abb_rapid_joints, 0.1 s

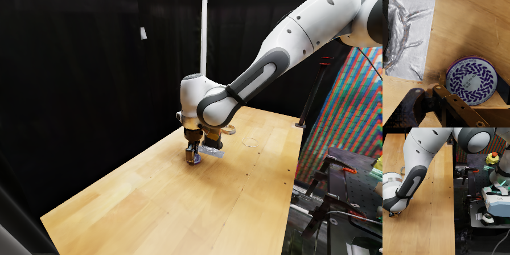R joints 17 53 5 -82 -6 134 -1, 667 261 8, 0 -1 -100, -42 91 0, 66. Camera 347 663 460, 55 -67 -50, -77 -64 0
MoveAbsJ [17.4,53.2,4.9,-81.6,-5.8,134.5,-1.0], vmax, fine, tool0;
g_MoveTo 66.1;

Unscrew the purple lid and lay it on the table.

MoveAbsJ [17.2,53.0,5.1,-82.0,-5.7,134.7,-1.5], vmax, fine, tool0;
g_MoveTo 32.2;
